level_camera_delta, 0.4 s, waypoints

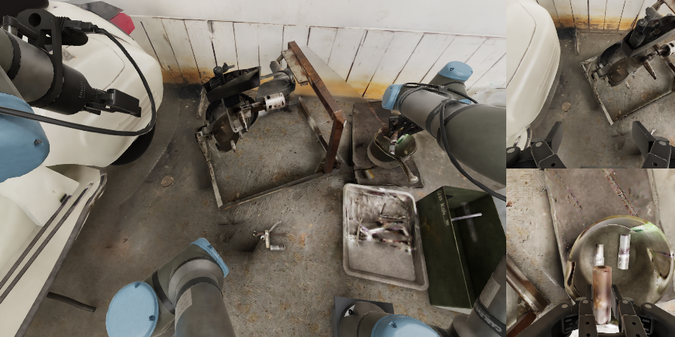R 565 752 578, -6 100 3, 93 7 -35, 25. L -305 323 335, 4 87 49, 99 2 -11, 88. Camera 939, -5 87 50, 100 5 0

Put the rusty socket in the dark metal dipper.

R527506510500501500475
